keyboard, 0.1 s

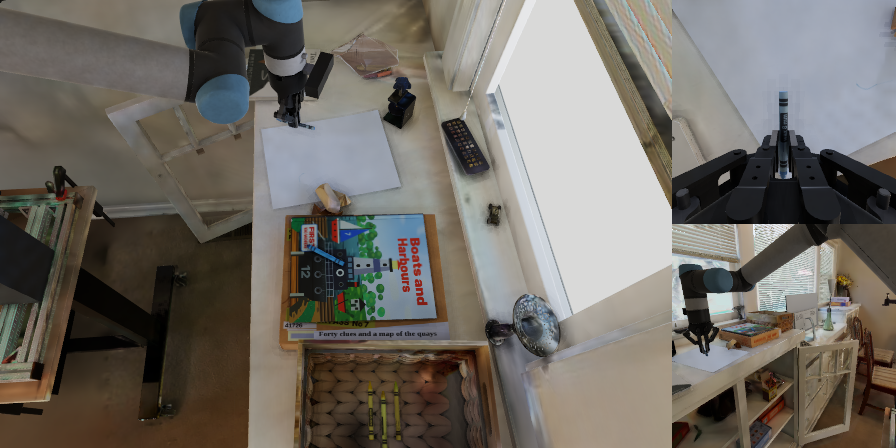R -98 730 625, 0 100 0, -31 0 -95, 7. Camera 800, -1 89 45, 100 1 0

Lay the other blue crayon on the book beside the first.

> d6 r6 s22 e1 x7
